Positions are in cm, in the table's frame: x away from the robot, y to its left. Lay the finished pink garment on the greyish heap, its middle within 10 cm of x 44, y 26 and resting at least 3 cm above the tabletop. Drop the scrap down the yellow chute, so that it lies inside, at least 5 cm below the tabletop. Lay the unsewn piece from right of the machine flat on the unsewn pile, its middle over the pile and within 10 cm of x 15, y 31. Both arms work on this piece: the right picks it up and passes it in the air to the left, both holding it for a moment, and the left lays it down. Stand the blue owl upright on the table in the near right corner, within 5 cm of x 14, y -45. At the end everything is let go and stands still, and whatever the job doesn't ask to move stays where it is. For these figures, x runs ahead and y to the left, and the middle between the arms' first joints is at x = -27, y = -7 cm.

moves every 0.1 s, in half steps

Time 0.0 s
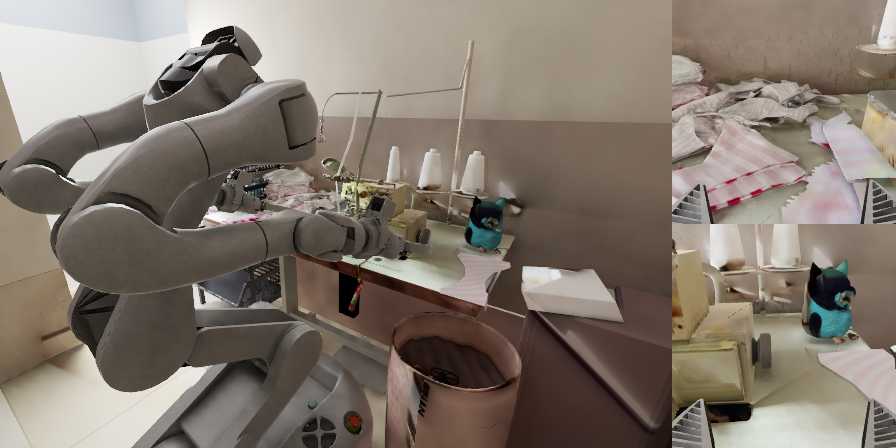C520 R550588451560536571577499436119e432537339 L450588534558538572578500437119e346535409

L477502519
L454506538500504500500
L455508537
L457508536497502500493
L451508541497504500493e482506525
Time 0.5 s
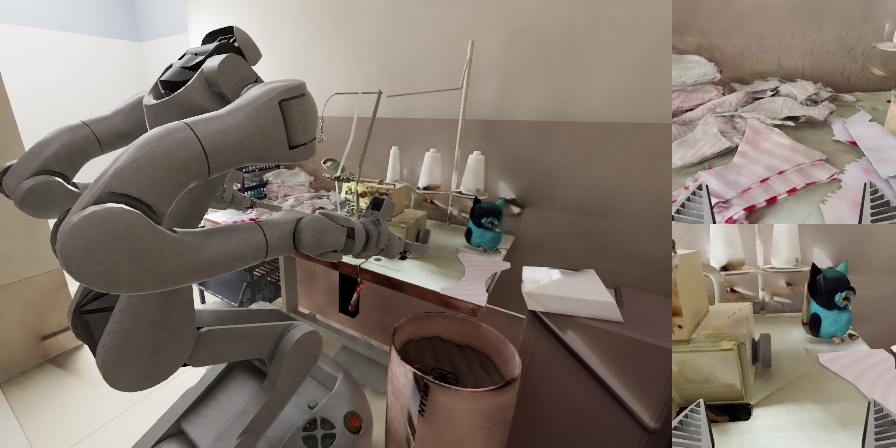C520 R550588451560536571577499436119e432537339 L439589543560538570576500435114e345536411

L457508536e481504527
L460510536498504501500
L452508542
L458508537498504501500
L457508536500504500493
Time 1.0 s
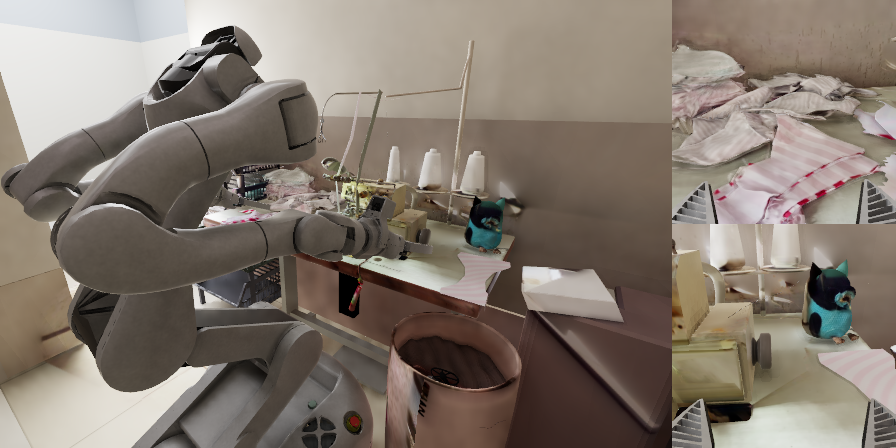C520 R550588451560536571577499436119e432537339 L427590552562539568574501433111e340537418

L451508541499504498493
L451504544499504498500
L452506545
L450510547498504501500
L452508545
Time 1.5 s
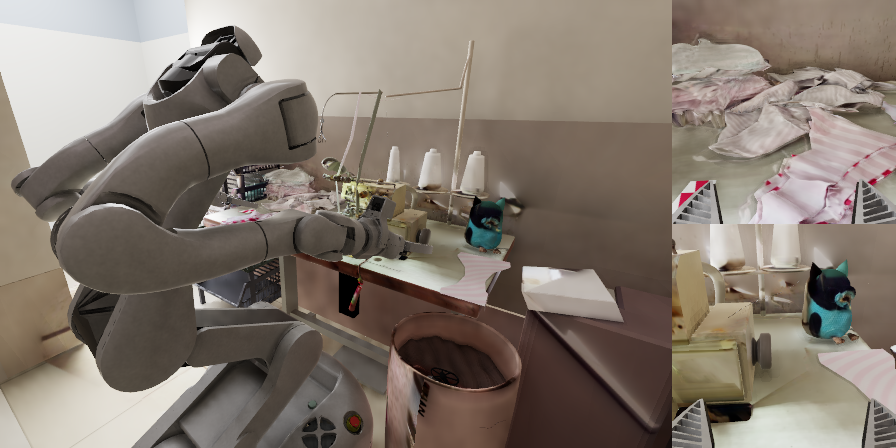C520 R550588451560536571577499436119e432537339 L413593563563540566572501431105e337539426

L453512547500504500492
L452514548500504500492
L462508539
L467510538500504500494
L465514539500504500493
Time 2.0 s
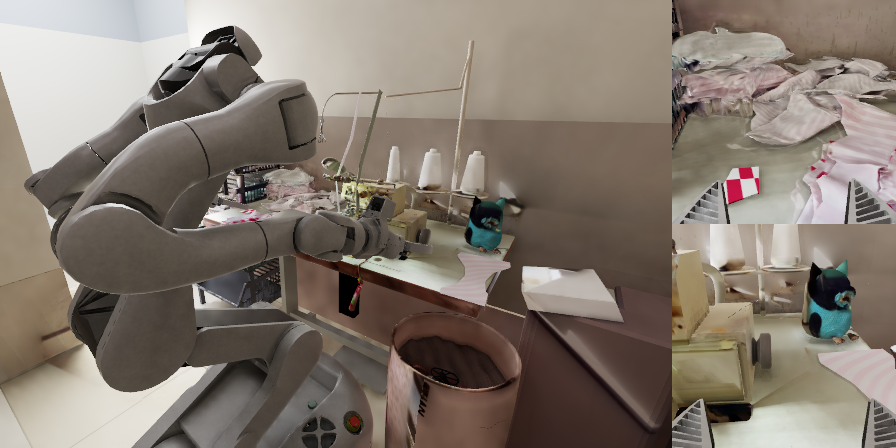C520 R550588451560536571577499436119e432537339 L402597573565542564570500428092e334541436

L470510536
L476508530502502499494
L479508525502502499494
L481506524
L484504518
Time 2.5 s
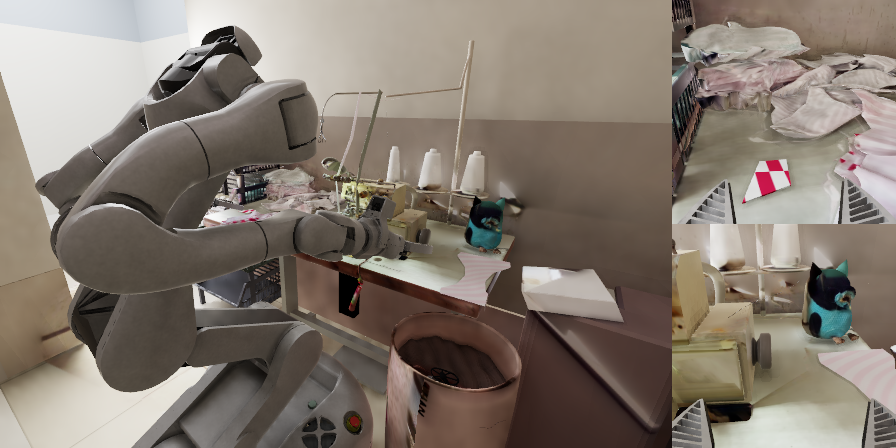C520 R550588451560536571577499436119e432537339 L397600579566541563569499428084e333543443

L487504516
L489504512501502502500
L491502510
L491502510
L491502510
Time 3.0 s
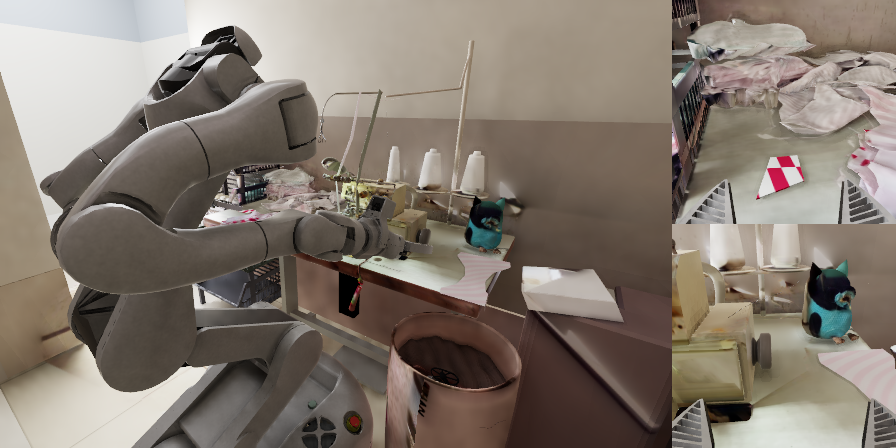C520 R550588451560536571577499436119e432537339 L394602582566541562569500427084e333543445

L491502510
L494500508
L497500505
hold
hold
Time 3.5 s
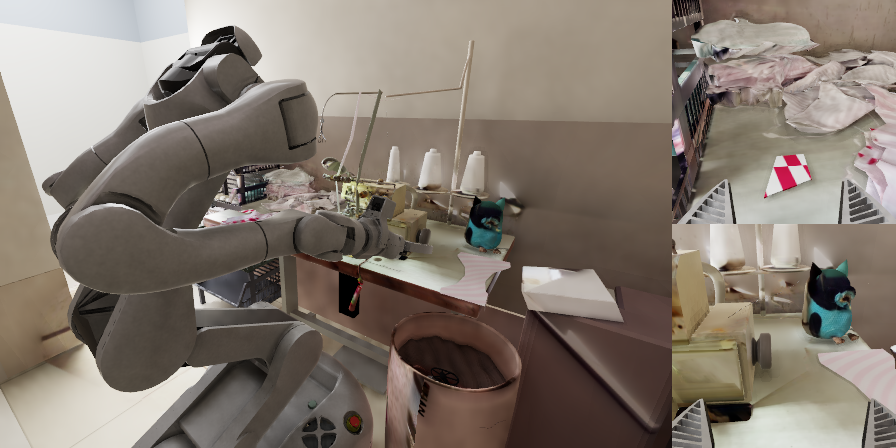C520 R550588451560536571577499436119e432537339 L393602583566541563569500427084e333544447

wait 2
L519506513498496501492
L533512524498492501492
L539514525500490500500
L528510521500492500500
L520514515
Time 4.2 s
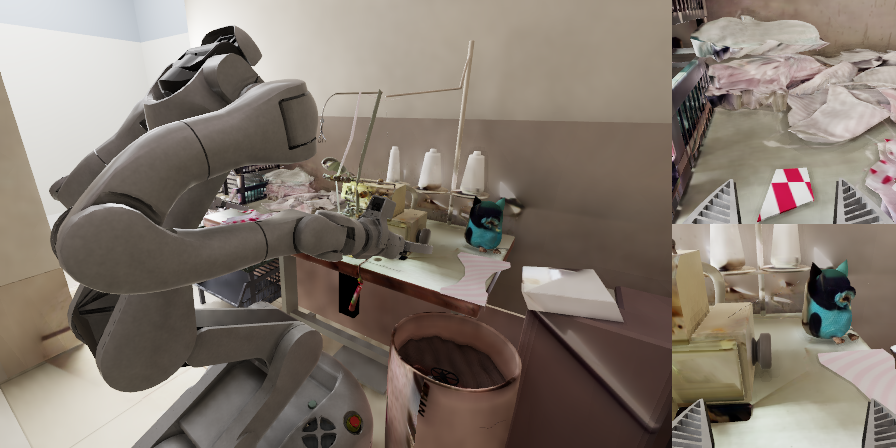C520 R550588451560536571577499436119e432537339 L400604588563541566573501431076e335548449

L515516511
L509516511
L506514511
L505512509
L505510506
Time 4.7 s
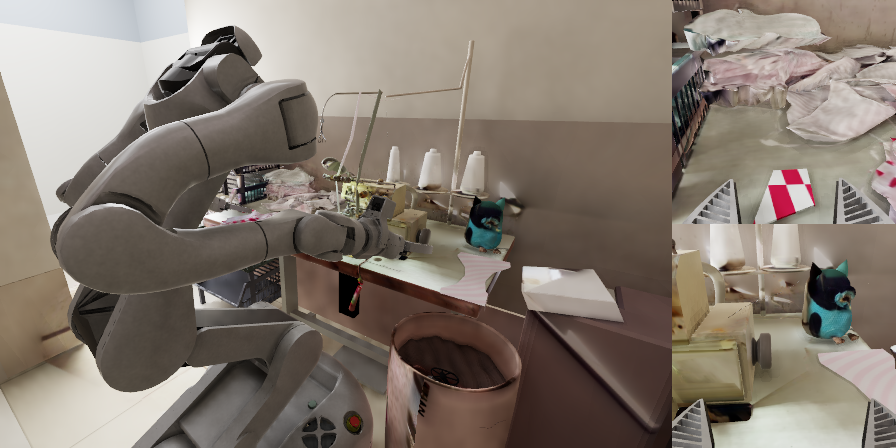C520 R550588451560536571577499436119e432537339 L402607590562542566573500431076e336550451

L503510503
L500510503
L498510501
L500510500
L500508500
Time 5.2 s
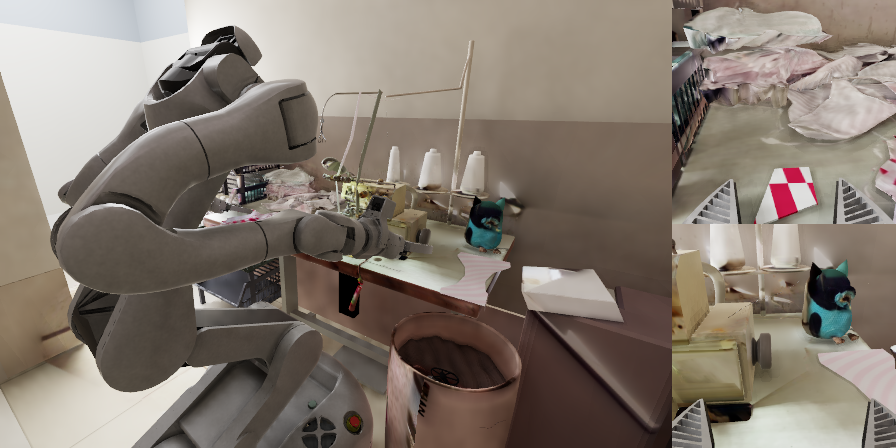C520 R550588451560536571577499436119e432537339 L402608591562541567573501431076e336550452

L500508497
L500508497
L500508497
L500508497
L500508497
L500508497
L500508497
L500508497
L500508497
L500508497
L500508497
L500508497
L500504497
L500500497
L500500497498500501495
L499502498500500500495
L494502499500498500494
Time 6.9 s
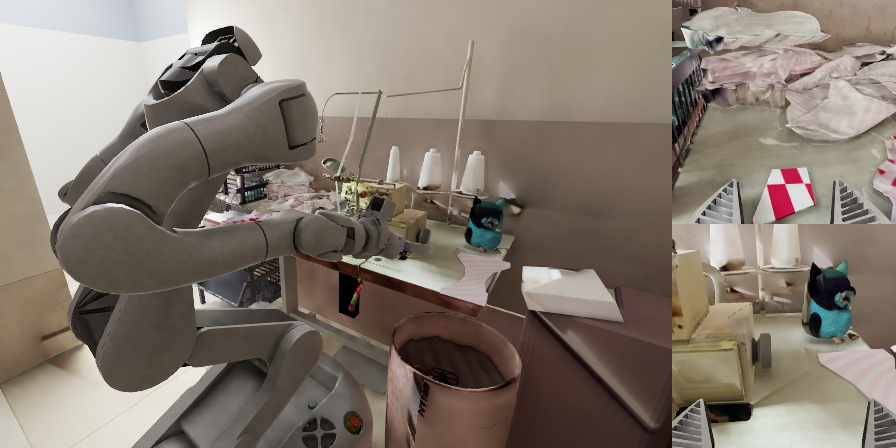C520 R550588451560536571577499436119e432537339 L403608590562541566573500431071e336550452

L497502500500498500494
L497502500500500500494
L499502498498500501494
L499502498498500501494
L497502500500500500494
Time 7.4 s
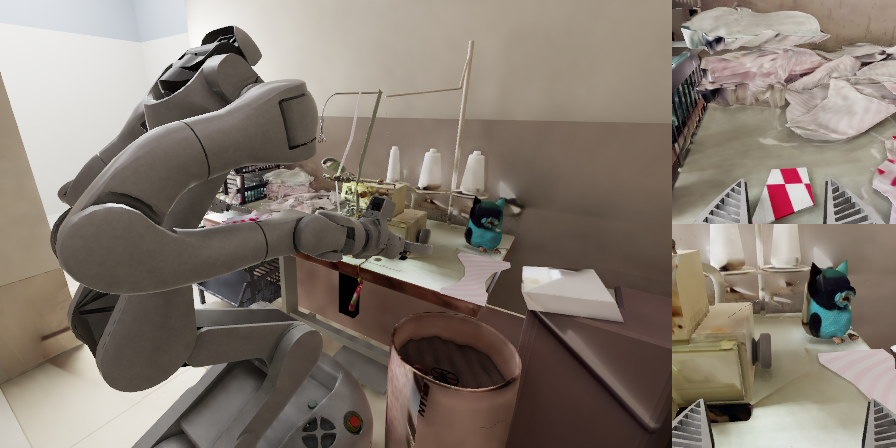C520 R550588451560536571577499436119e432537339 L403608590562541566573501431059e336550452

L496502501499498498494
L496502501500498500494
L498502501500500500494
L498500501500500500494
L498500501500500500494
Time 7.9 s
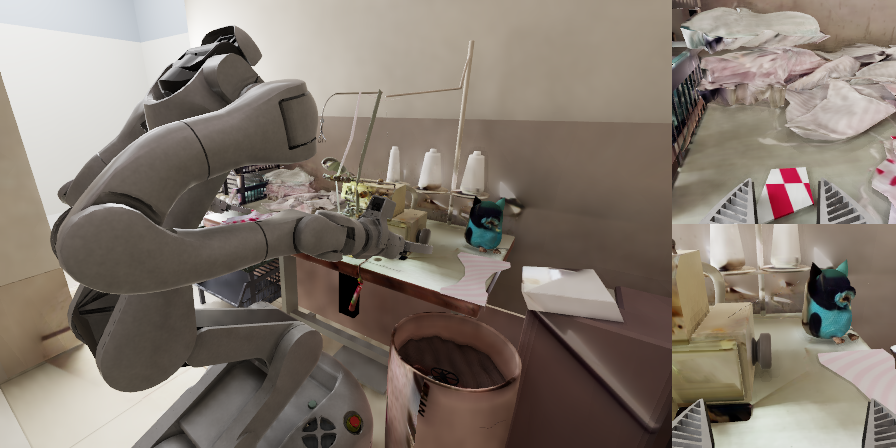C520 R550588451560536571577499436119e432537339 L403608590563541566572500431047e336550452

L497502503500498500494
L497502503500498500494
L498500501500500500494
L498500501500500500494
L497502500500500500494
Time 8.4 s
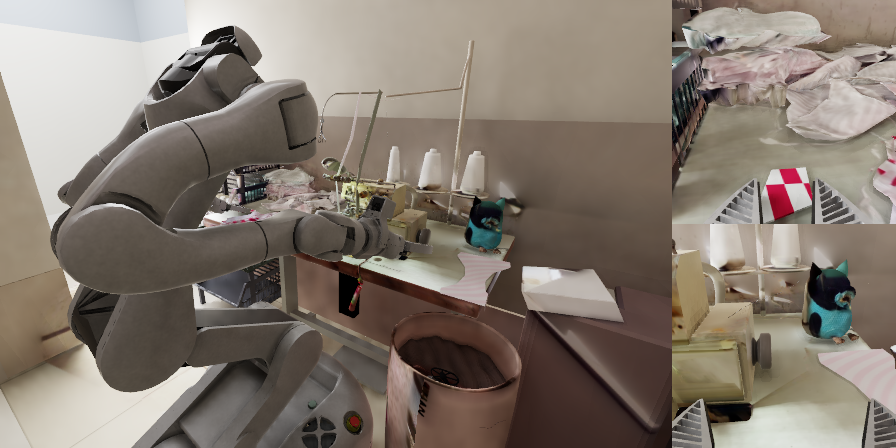C520 R550588451560536571577499436119e432537339 L403608590562541566573500431040e336550452

L497502500500500500494
L498500501500500500495
L500500500500500500494
L500502500500500500507
hold
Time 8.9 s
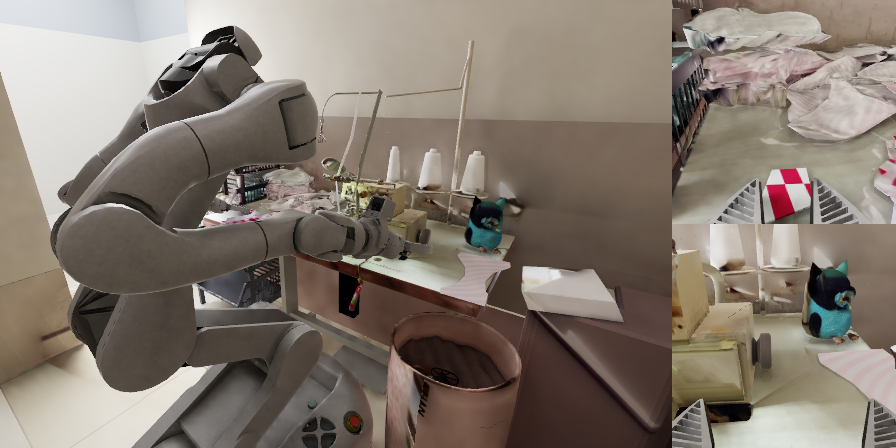C520 R550588451560536571577499436119e432537339 L403608590562541567573500431038e336550452

L504466492
L507430484
L511444485499500498507
L509484490
L505496496499500498507
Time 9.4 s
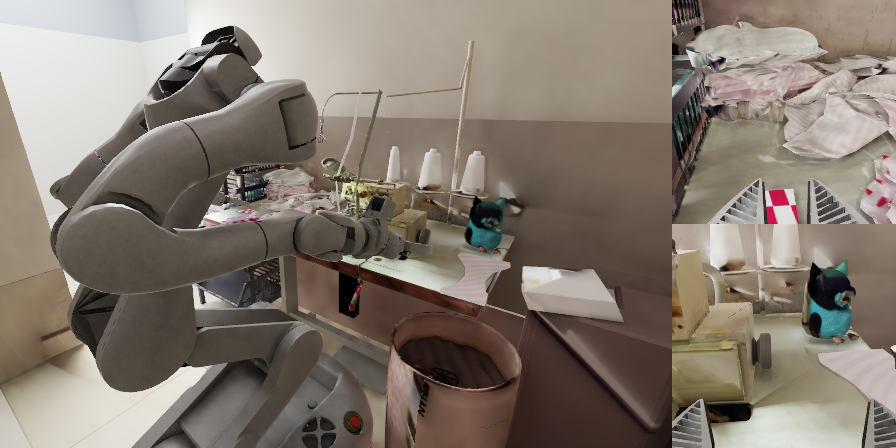C520 R550588451560536571577499436119e432537339 L403600589562542567573500432032e334547449

L500500500
L500500500500500500507
L504496499
L507494499502502499507
L504496499
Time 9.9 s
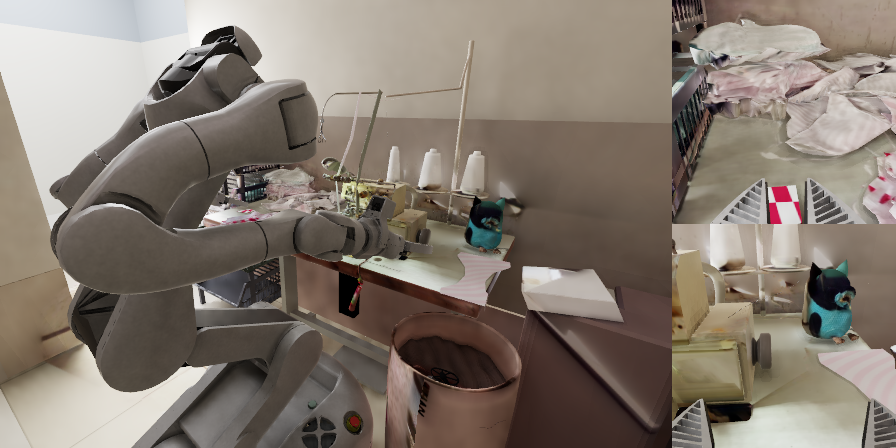C520 R550588451560536571577499436119e432537339 L402601589561542567574500432028e334547449

L506496498500500500507
L507492499
L504496499500502500507
hold
L500498500502500499507
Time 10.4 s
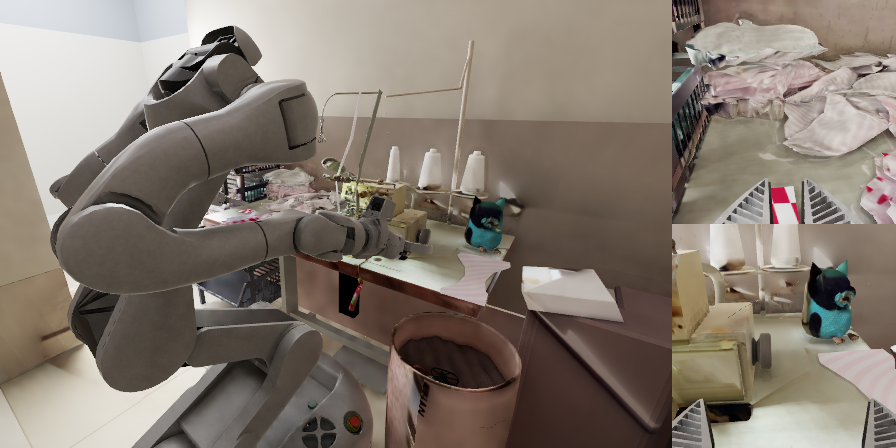C520 R550588451560536571577499436119e432537339 L403600589561543566573501432023e334547449

hold
L502498499500500500507
hold
L500500500500500500507
hold
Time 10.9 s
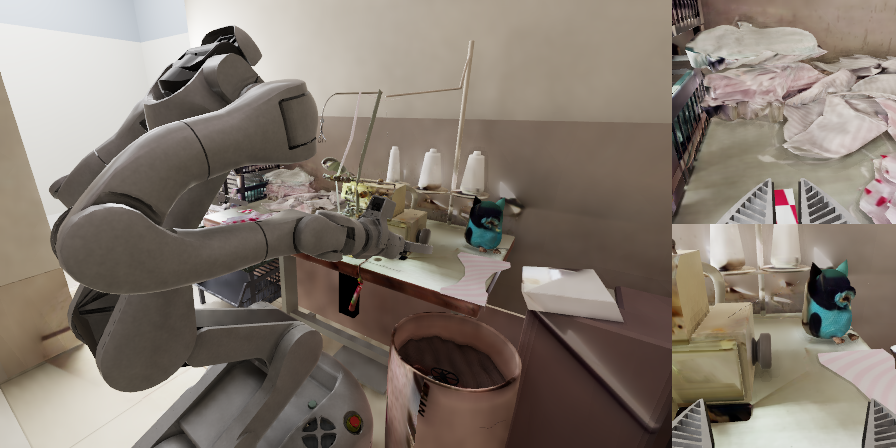C520 R550588451560536571577499436119e432537339 L403600588562542567573501432018e334547449

L500502500500500500507
hold
L500500500500500500507
hold
L500500500500500500507
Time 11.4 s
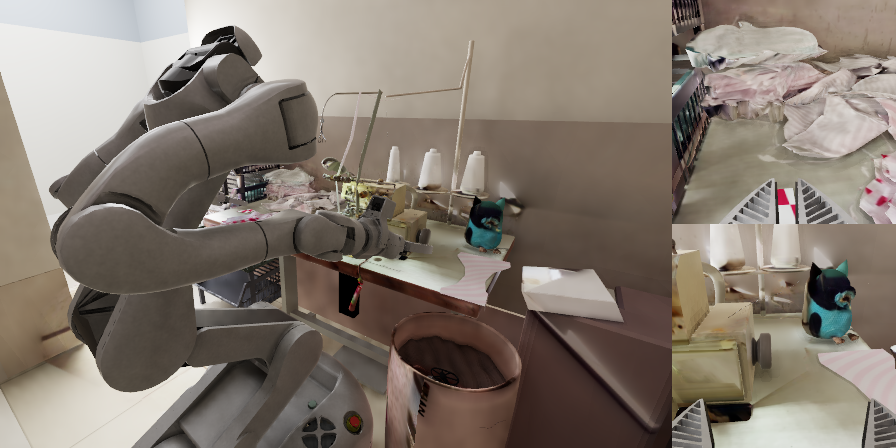C520 R550588451560536571577499436119e432537339 L403600588562542567573501432013e334547449

hold
L500500500500500500507
hold
L500500500500500500507
hold
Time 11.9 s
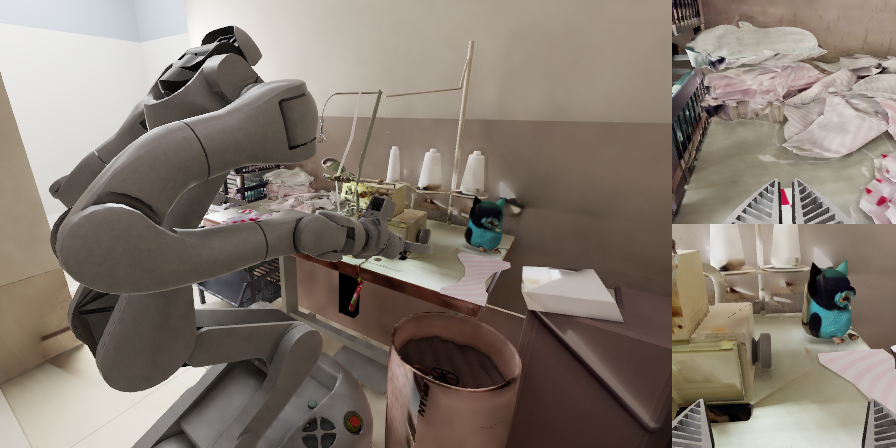C520 R550588451560536571577499436119e432537339 L403600588562542567573501432009e334547449

L500500500500500500507
hold
L500500500500500500507
hold
L500500500500500500507
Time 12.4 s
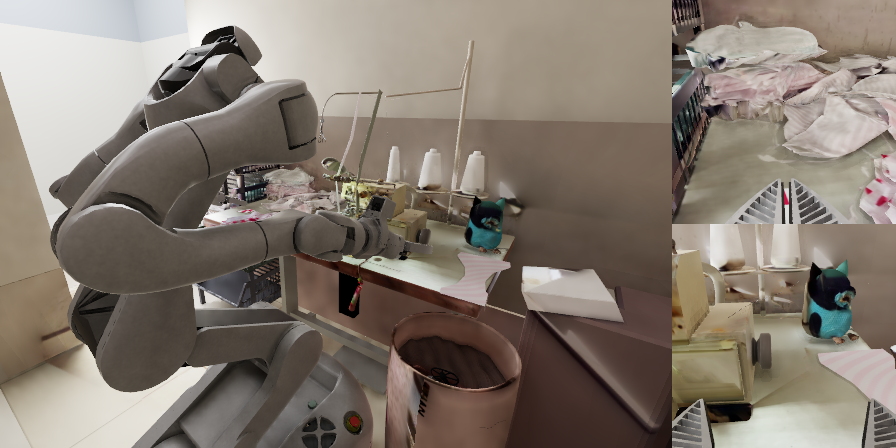C520 R550588451560536571577499436119e432537339 L403600588562542567573501432003e334547449

hold
L500500500500500500507
hold
L500500500500500500507
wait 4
L477510498500488500500
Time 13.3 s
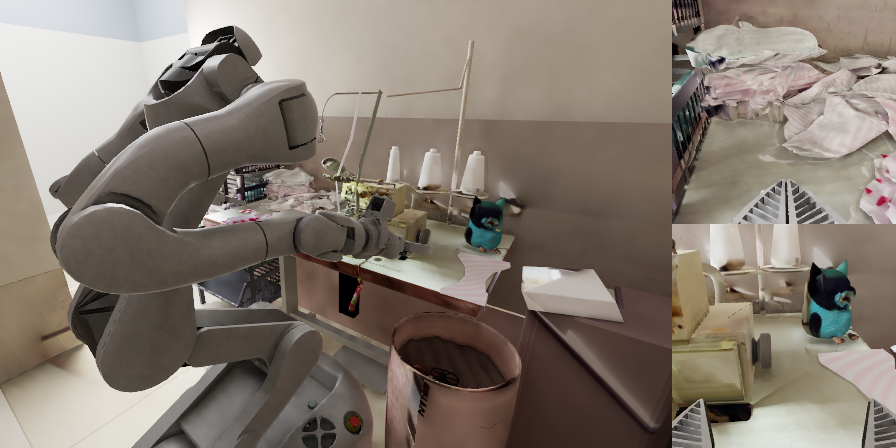C520 R550588451560536571577499436119e432537339 L403600588562542567573501432000e334547449

L455520496502476499500
L453536490500474497500
L457542492500478500500
L477528498500488500500
L497512503
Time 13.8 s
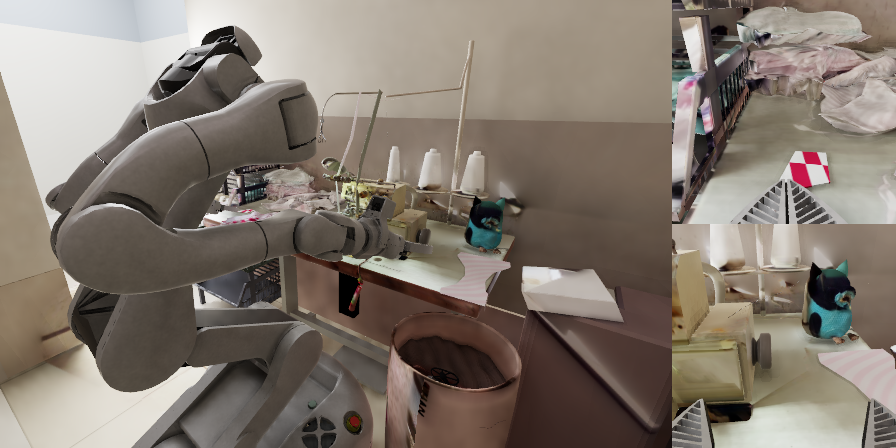C520 R550588451560536571577499436119e432537339 L393608587549542576584499446000e338551440

L511504517
L521500529
L525500534
L527502532
L527500532
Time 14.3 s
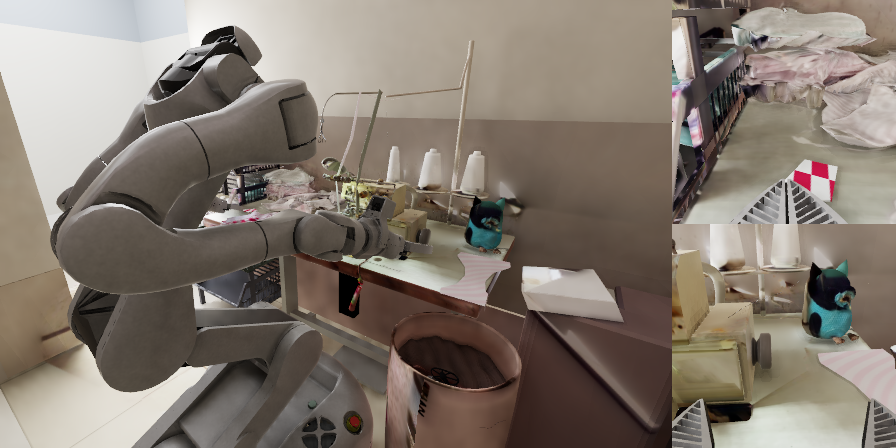C520 R550588451560536571577499436119e432537339 L399608594549541577584499446000e340554445

L525500534
L508484509501486502514
L490468485501472502505
L497472466498466501513
L505486459497464500512
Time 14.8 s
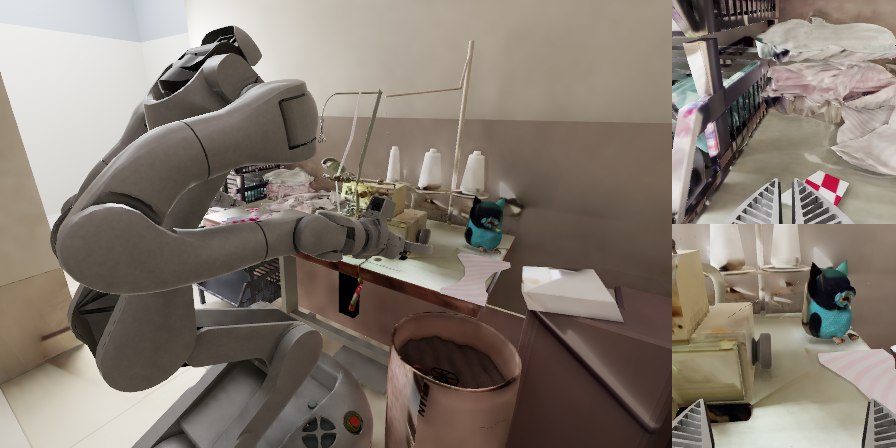C520 R550588451560536571577499436119e432537339 L399603593532541585593501464012e345559440

L514490460497464497526
L510492465499464498519
L510490471500468500527
L508490475500472500519
L506492482500478500510
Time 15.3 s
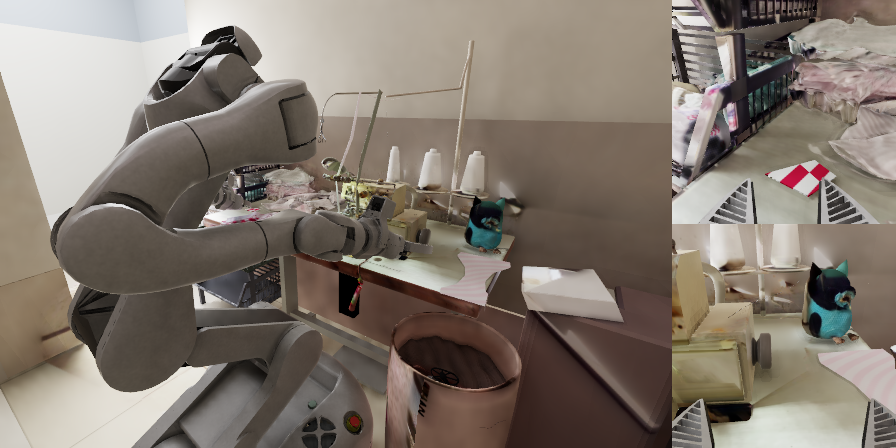C520 R550588451560536571577499436119e432537339 L402602585508542590600500491050e358567432

L504492492500488500500
L502494493500490500518
L502496490500488500518
L505494491500488500510
L504494492500488503500e512510508
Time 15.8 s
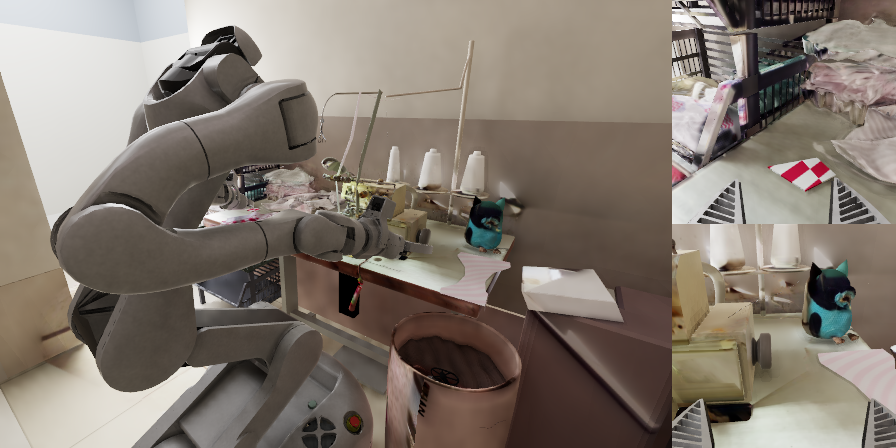C520 R550588451560536571577499436119e432537339 L403601582498543590600500502069e365571431

L504494492501488502500e509508511
L505494493500490500500
L503492497502494499500
L500494500
L498496501
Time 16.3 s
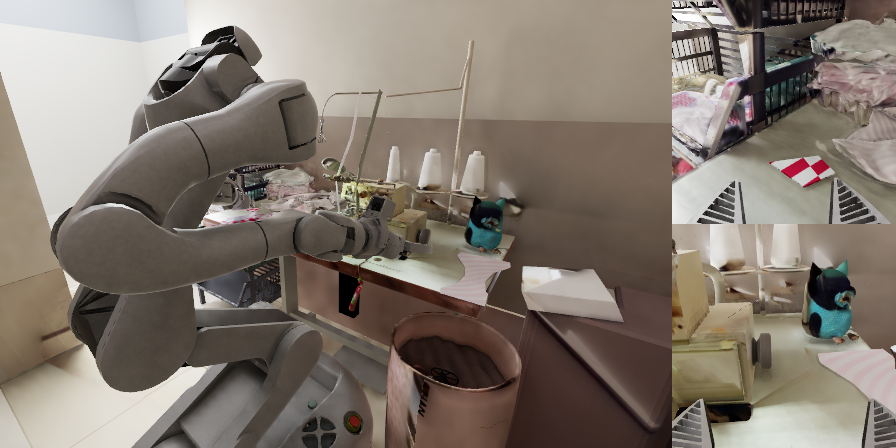C520 R550588451560536571577499436119e432537339 L404601581493543590600500507069e367572432

L497496503
L498496501
L498496501
L498496501
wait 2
L502502514500486500495
L503504529498470501495
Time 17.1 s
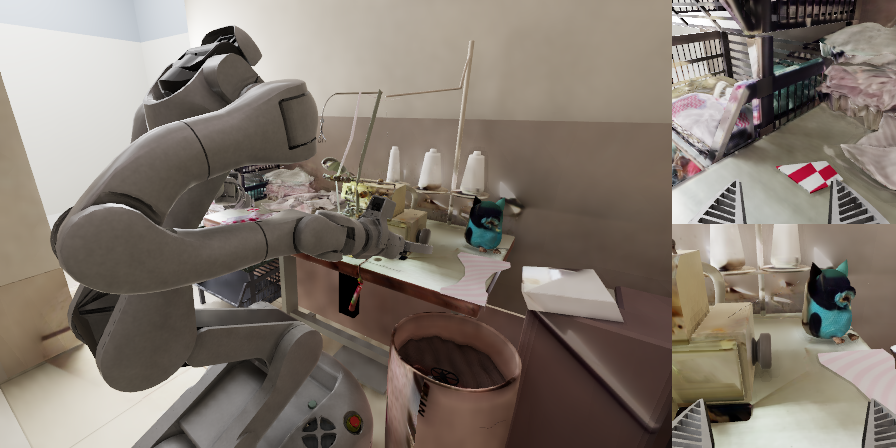C520 R550588451560536571577499436119e432537339 L403600582486542589599501515066e372575435

L512508537496466498494
L515506540497468497494
L518506540500468497494
L518508540500468497494
L518504540500466497494
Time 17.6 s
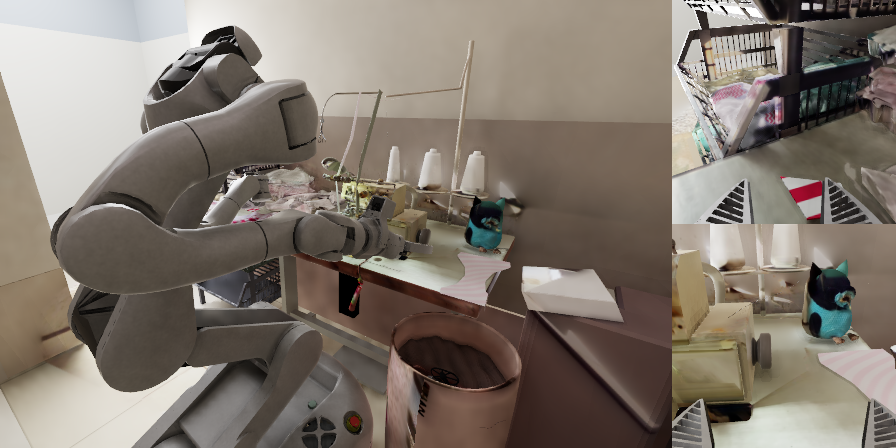C520 R550588451560536571577499436119e432537339 L404603591459544580590502544053e396585451

L518502537500470497494e617502559
L519500529500482497494e591496534
L513510518499494496494
L502514514500498497494
L496514511502500499494
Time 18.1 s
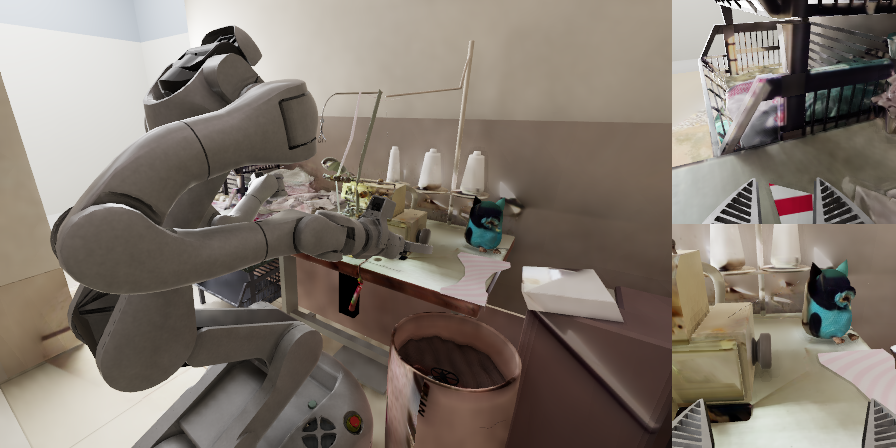C520 R550588451560536571577499436119e432537339 L405605596451544575584501555042e411585458

L498512510
L496510508
L498514504e509498498
L500514503e510498497
L501512502
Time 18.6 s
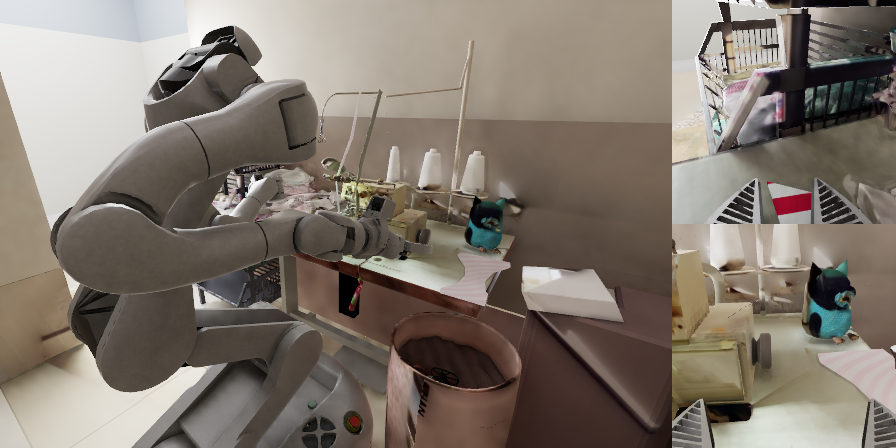C520 R550588451560536571577499436119e432537339 L405607597451544575584500554039e411585458

L501510502
L500506500
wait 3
L498500501
L498498501
L498498501497500500495
L500498500497500500495
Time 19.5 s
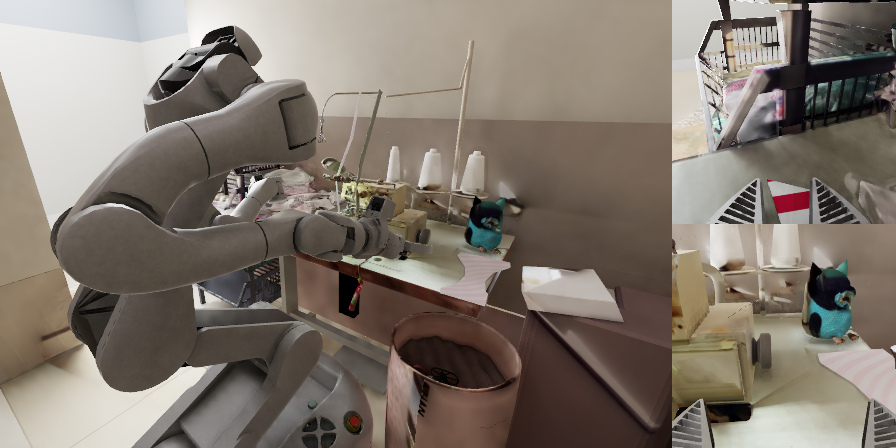C520 R550588451560536571577499436119e432537339 L404608597451544575584500554035e411585458

L503498500500500500494
L502500499500500500494
L502500499500500500494
L502500499500500500494
L502500499500500500494
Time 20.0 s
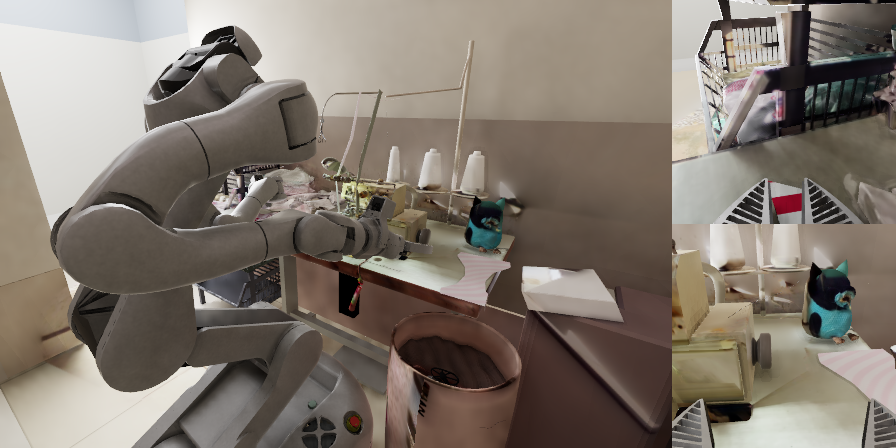C520 R550588451560536571577499436119e432537339 L405607597451544575584500554022e411585458

L500502500500500500494
L500502500500500500494
L500500500500500500494
L500500500500500500494
L500500500500500500495
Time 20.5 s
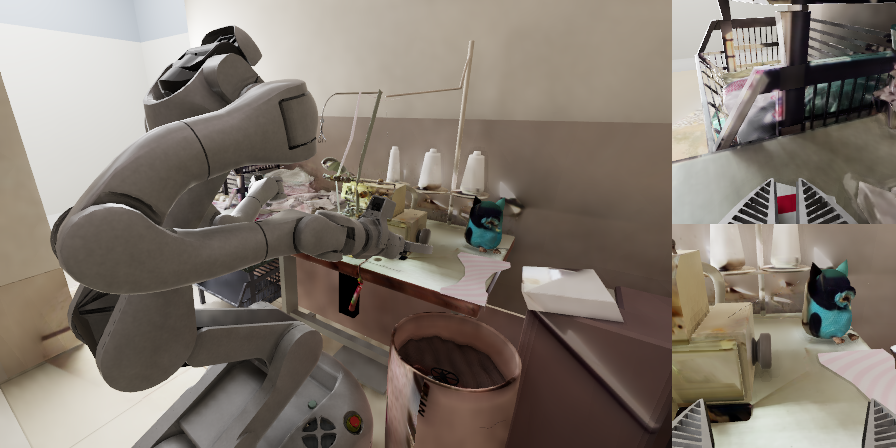C520 R550588451560536571577499436119e432537339 L405608597451544575584500554015e411585458

L500500500500500500495
L500500500500500500507
L500502500500500500507
hold
hold
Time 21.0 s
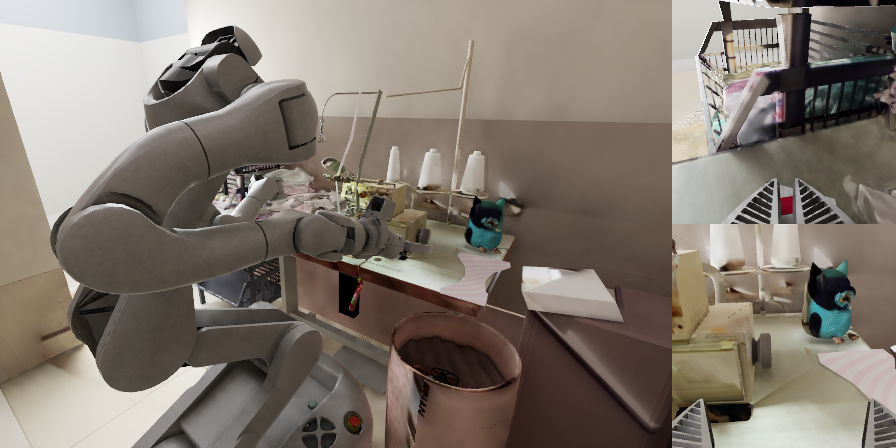C520 R550588451560536571577499436119e432537339 L405607597451544575584500555010e411585458

hold
L502502499500500500507
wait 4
L500496500
L500488500
L500482500
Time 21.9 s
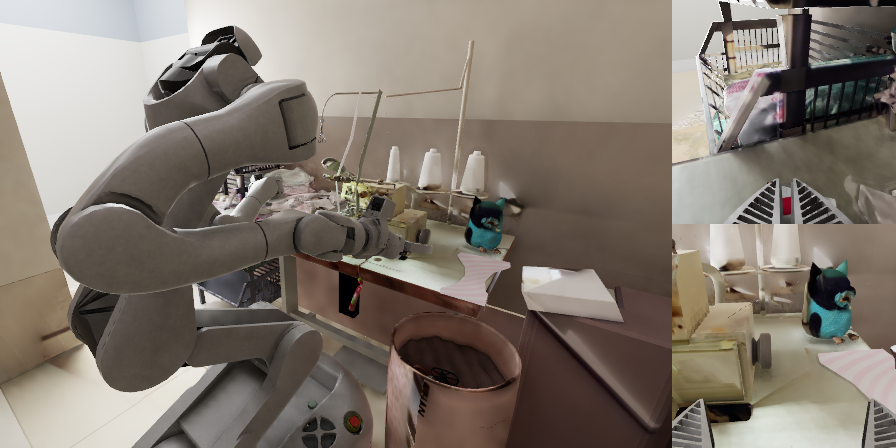C520 R550588451560536571577499436119e432537339 L404607597451544575584500554007e411585458

L501478502500500500507
L503482503
L503488503502500499507
L503492503
L503492503500500500507
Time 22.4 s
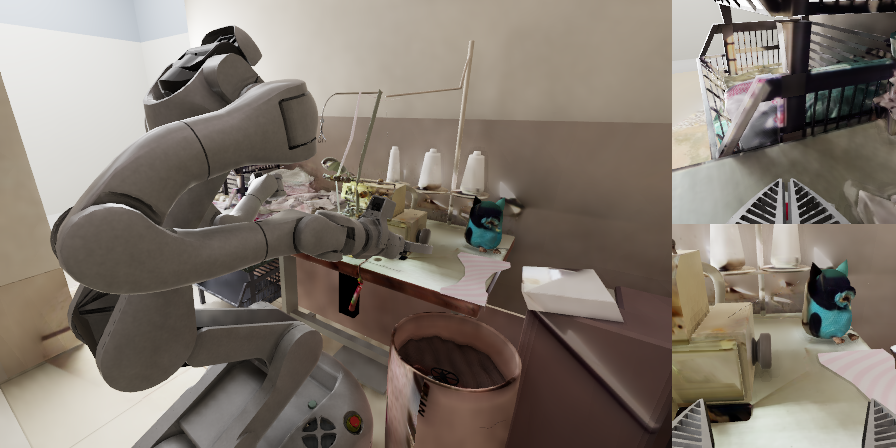C520 R550588451560536571577499436119e432537339 L404605597451545575584501554002e412585458

L503492503
L501492502502500499507
L500494500
hold
hold
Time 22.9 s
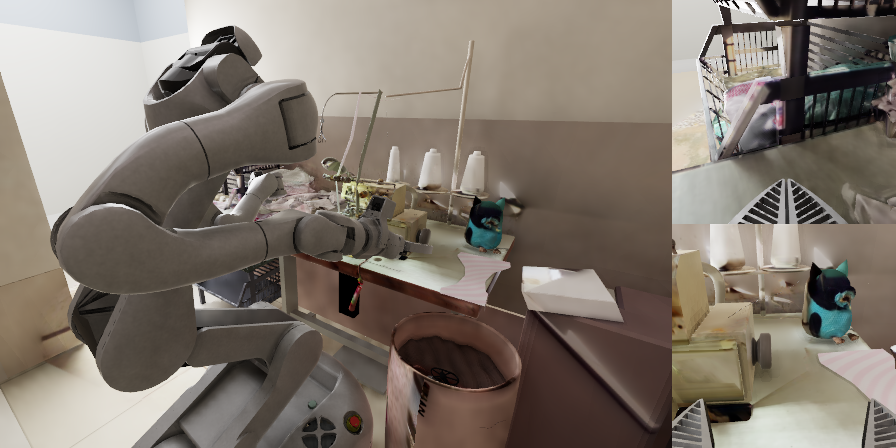C520 R550588451560536571577499436119e432537339 L405604597451544575584500554000e412585459

hold
L500502500500500500538
L500504500500500500538
L500510500500500500521
L500516500
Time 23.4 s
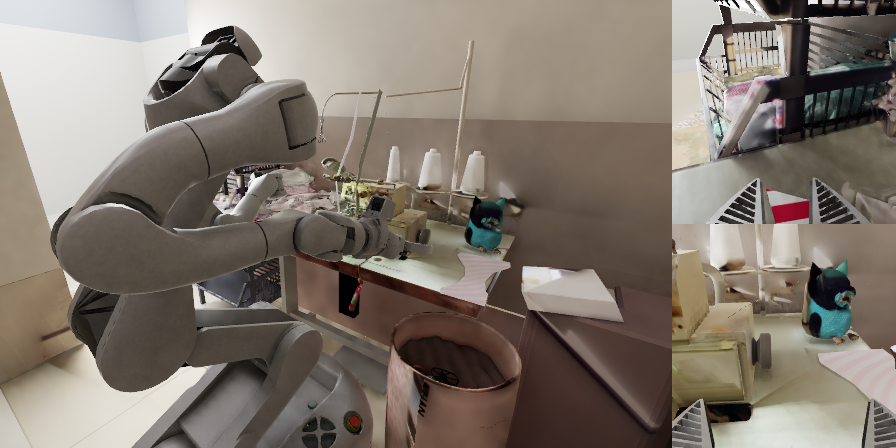C520 R550588451560536571577499436119e432537339 L405605597451544575584500554036e412585458

L500512500
L498510501
L498512501
L497512500
L496512501
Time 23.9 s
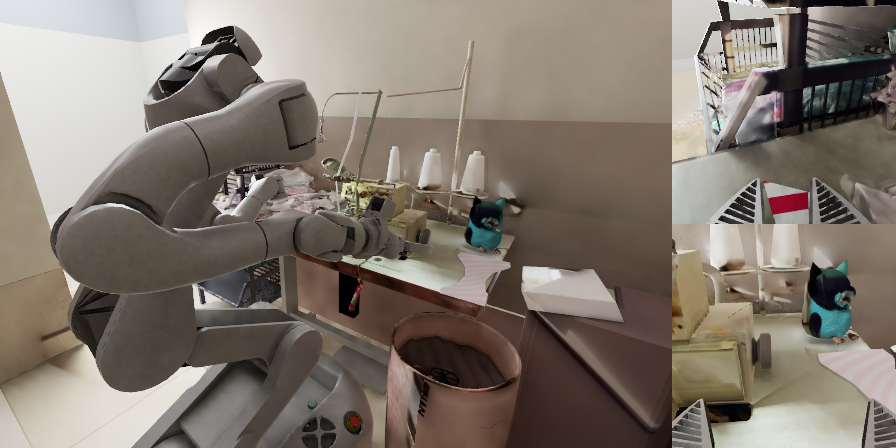C520 R550588451560536571577499436119e432537339 L405607597451544575584500554036e412585458

L496512501
L497510500
L496510498
L496508501
L497506500
